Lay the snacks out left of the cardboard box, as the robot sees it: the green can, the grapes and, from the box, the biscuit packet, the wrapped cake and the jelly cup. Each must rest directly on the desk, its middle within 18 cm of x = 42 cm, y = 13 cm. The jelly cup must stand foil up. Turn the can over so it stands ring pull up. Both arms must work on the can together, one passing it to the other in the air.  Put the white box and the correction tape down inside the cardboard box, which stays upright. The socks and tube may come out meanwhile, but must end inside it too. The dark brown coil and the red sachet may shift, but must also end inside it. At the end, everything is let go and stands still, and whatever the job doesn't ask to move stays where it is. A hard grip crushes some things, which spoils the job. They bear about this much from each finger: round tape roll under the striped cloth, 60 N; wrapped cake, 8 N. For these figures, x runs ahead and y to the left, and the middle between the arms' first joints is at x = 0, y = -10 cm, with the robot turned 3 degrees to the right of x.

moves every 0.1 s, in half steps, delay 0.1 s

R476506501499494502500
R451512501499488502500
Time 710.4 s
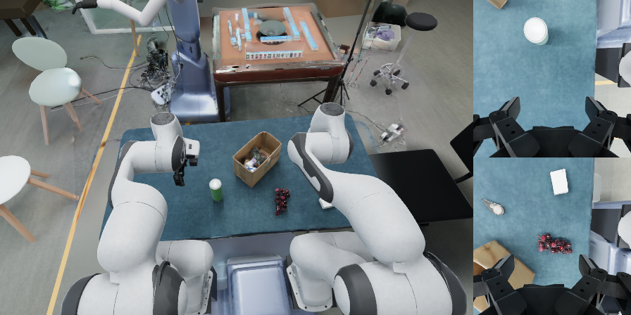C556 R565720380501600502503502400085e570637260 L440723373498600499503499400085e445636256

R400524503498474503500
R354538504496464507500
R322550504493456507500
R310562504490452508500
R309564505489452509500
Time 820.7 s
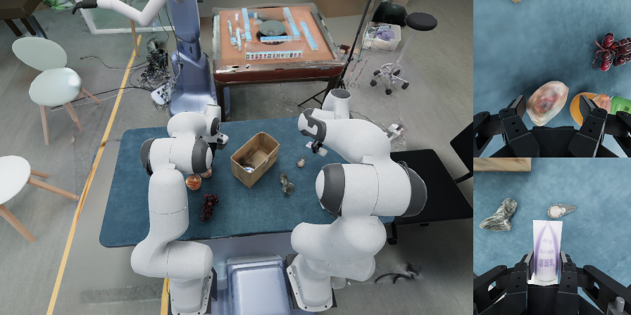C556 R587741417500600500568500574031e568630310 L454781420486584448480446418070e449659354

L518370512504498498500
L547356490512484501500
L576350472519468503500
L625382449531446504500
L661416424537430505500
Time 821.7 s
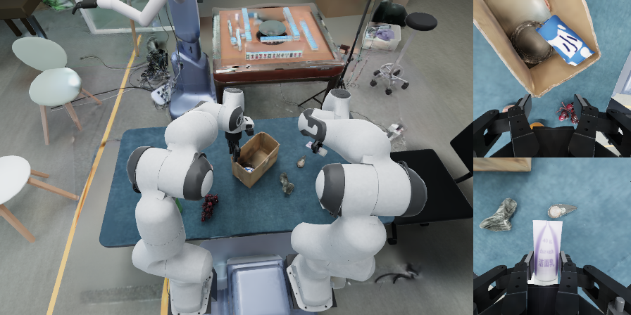C556 R587741417500600500568500574031e568630310 L496749410497598479542482411056e454637324

L637488420540424500500
L599490441532442499500
L564494461526456501500
L527498482516474501500
L506502494510484499500
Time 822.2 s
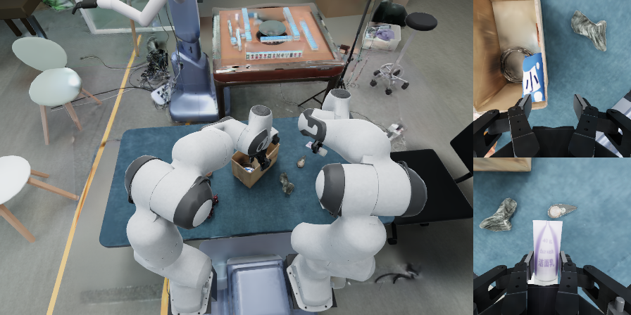C556 R587741417500600500568500574031e568630310 L517746399499600497571498429056e456632312

L494504501507492497500
L493506503507494497500
L492506502507496497500
L492504502506496499500
L491504499
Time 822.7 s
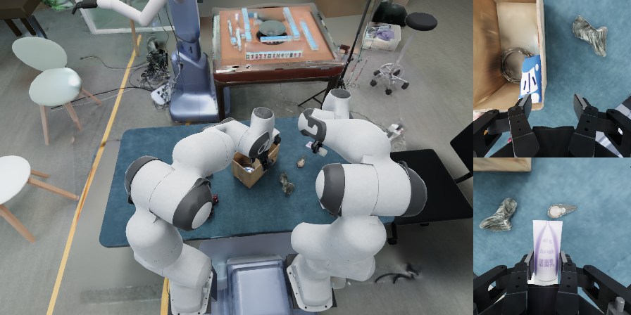C556 R587741417500600500568500574031e568630310 L517747399500600498573499431056e456632311

L494500498
L496498499
L497496501
hold
hold
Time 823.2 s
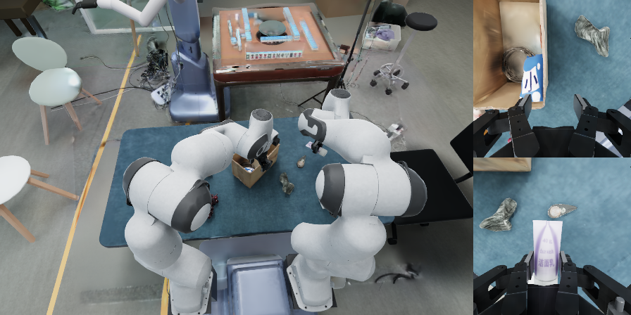C556 R587741417500600500568500574031e568630310 L516746399500600500573500432056e456632310

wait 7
L504520501
L506536502
L511558502
L516576506
L520578506
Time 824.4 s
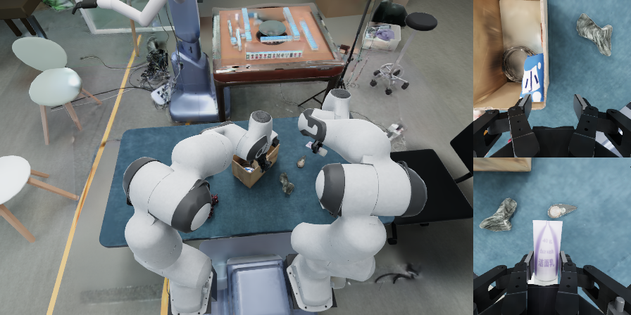C556 R587741417500600500568500574031e568630310 L516750398499600501573501432056e457632311

L522570507
L519548508
L516528508
L521518502
L528514494
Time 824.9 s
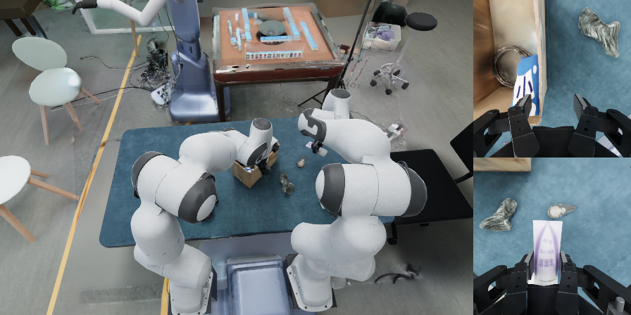C556 R587741417500600500568500574031e568630310 L517759398499600500573500432056e459634316

L526516493
L521520494
L514536500
L511550502
L509562501
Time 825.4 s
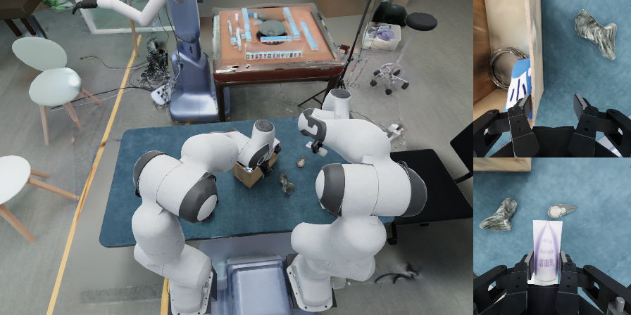C556 R587741417500600500568500574031e568630310 L519761398500600500573501432056e460635317

L507570500
L507556500
L504544498
L502532497
L502522497
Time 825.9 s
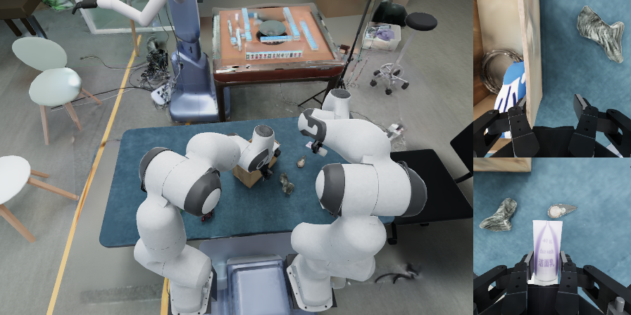C556 R587741417500600500568500574031e568630310 L520767398500600500573500432056e461636321

L495516504
L488516511
L480516520
L475514527
L470514531
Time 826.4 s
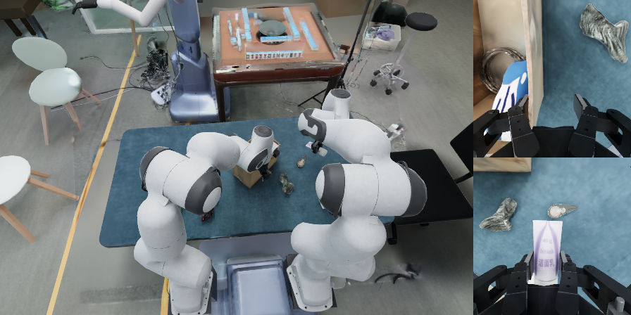C556 R587741417500600500568500574031e568630310 L518768399500600500574500433056e461637322

L468514534
L474514528
L482514524
L491488518
L496462514
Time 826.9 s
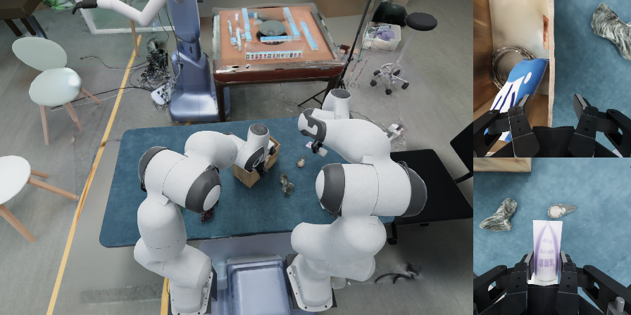C556 R587741417500600500568500574031e568630310 L515768401500600501574501433056e460636322

L498422511
L498384506
L487368508494504498500
L478366507490502493500
L454406522479502488500
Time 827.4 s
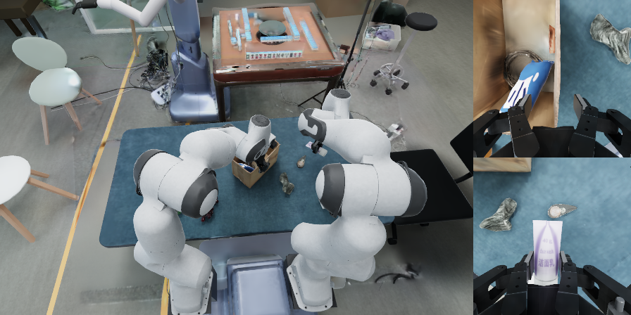C556 R587741417500600500568500574031e568630310 L514754405498600501574502433056e458635319

L432448537471502483500
L432482541469502485500
L443502542472502484500
L478508526478502486500
L508508513484502487500
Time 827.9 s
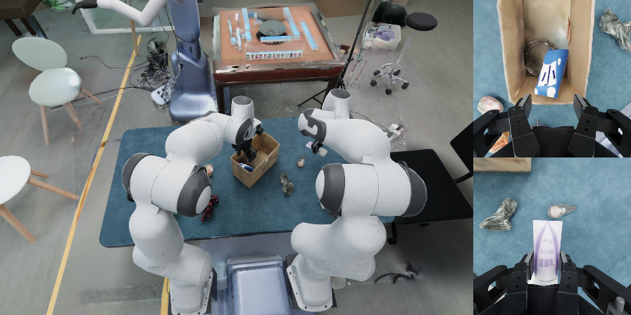C556 R587741417500600500568500574031e568630310 L499748411502599489574491434056e454634318

L524502504488504489500
L526496498489504491500
L524492497492504490500
L524490497492504490500
L520494499493502493500
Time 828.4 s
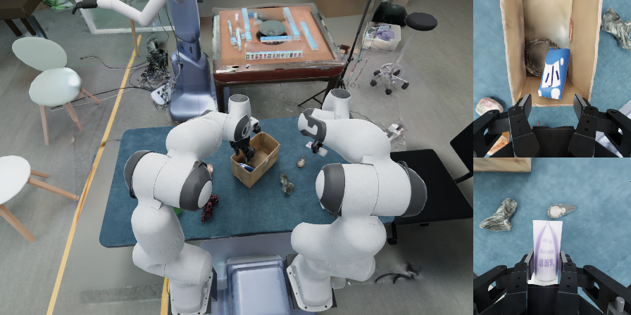C556 R587741417500600500568500574031e568630310 L501748412505599486573487433056e455635321

L514498500496502495500
L509502501
L504504501
hold
hold
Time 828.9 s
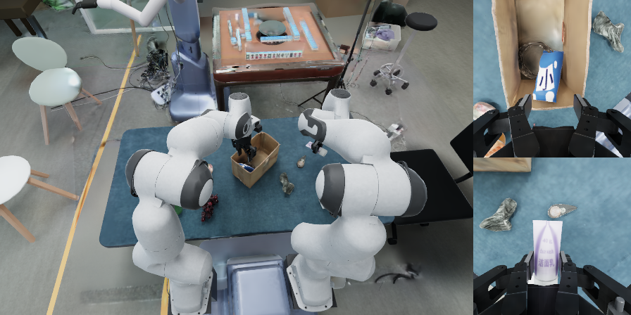C556 R587741417500600500568500574031e568630310 L502748412507598484572484433056e455635322

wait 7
L498520499503500502500
L498544499504500505500
L497568498507500507500
L495588497508500510500
L492594494506500509500
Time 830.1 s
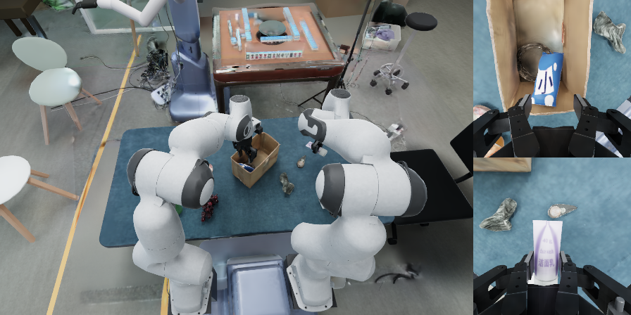C556 R587741417500600500568500574031e568630310 L504754411507599485572485432056e456636324

L489590495505500511500
L488576497506500509500
L487566498506500509500
L487544498504500508500
L487530498504500508500
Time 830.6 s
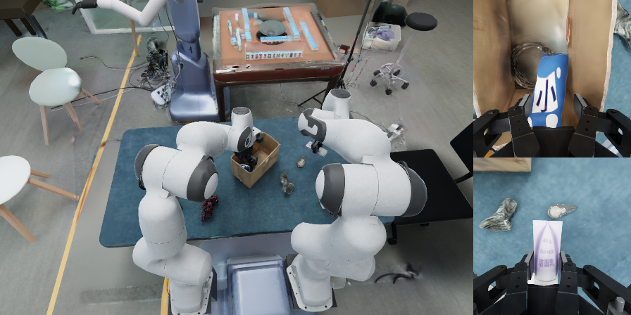C556 R587741417500600500568500574031e568630310 L504766410506599486572485432056e458639328

L487518501504500508500
L489510502504500508500
L487510501504500508460
L487508501504500508460
L490508501506500506460
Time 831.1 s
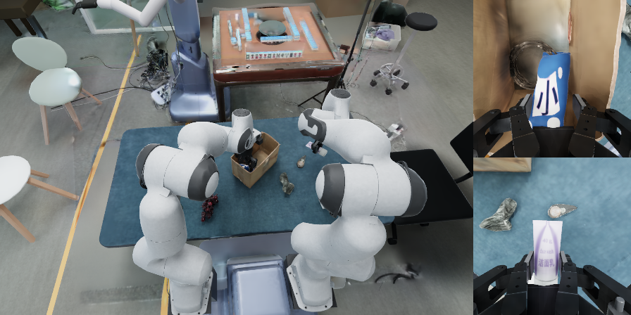C556 R587741417500600500568500574031e568630310 L503767410505599486572487432039e458639329

L493508500504500505461
L493508500503500502466
L493506500502498501466
L491506499502498501466
L493506500
